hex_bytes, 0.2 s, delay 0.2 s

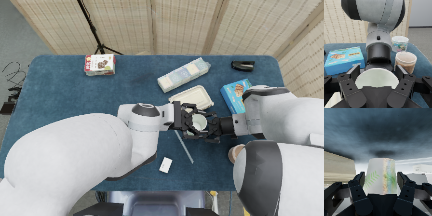R 155 770 187, -89 45 0, 0 0 -100, 59. L 162 669 190, 95 30 1, 0 2 -100, 67. Camera 821, 0 94 35, 100 0 0

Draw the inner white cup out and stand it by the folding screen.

8008008008008008004E58248067EF8057FD7FB375
